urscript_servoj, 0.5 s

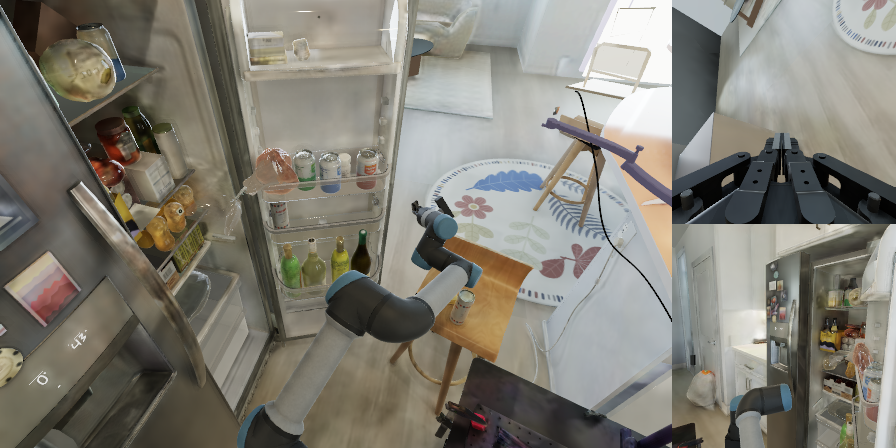R joints -241 -34 53 -156 -50 28, 710 -668 828, 84 -17 -52, -54 -41 -74, 1. Camera -199 1 1797, 68 -25 -69, -34 -94 0
servoj([-4.2039, -0.5880, 0.9219, -2.7236, -0.8641, 0.4966])
rq_move(251)

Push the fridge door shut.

servoj([-4.1406, -0.3379, 0.5191, -1.9884, -0.5608, 0.2299])
rq_move(254)
